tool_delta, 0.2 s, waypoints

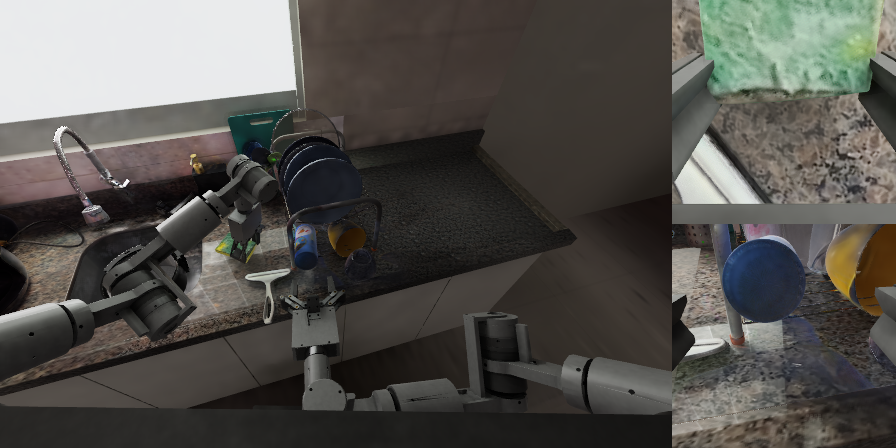R -53 643 375, -10 32 94, 99 0 11, 74. L -263 737 538, -17 98 7, 38 -1 93, 62. Base. Camera 786, 1 75 66, 100 -1 0

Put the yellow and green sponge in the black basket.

R500500500500500500500 L538475504499502506495 B500500499
